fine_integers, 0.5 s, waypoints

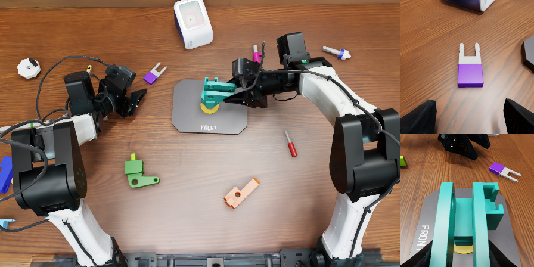R 418 -39 102, 5 86 -51, 100 -6 -1, 37. L 472 214 40, 66 -55 -51, -64 -77 0, 57. Camera 49 44 896, 31 -1 -95, -2 -100 0
41833,-3902,10206,-16482,-15434,-9350,3656,47218,21447,3988,23227,-8317,13269,5723

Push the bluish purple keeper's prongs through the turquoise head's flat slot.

41828,-4102,9806,-16524,-15430,-9303,0,47132,21421,4001,23241,-8307,13234,5608
